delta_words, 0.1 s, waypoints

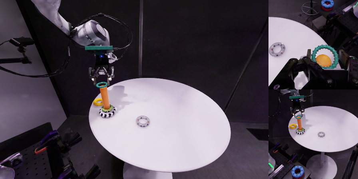R -178 241 500, 7 70 -71, -100 1 -8, 63. Camera 454, -1 48 88, 100 1 0

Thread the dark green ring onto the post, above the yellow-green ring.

R right 1 down 1 away 6 cw 1 close 40
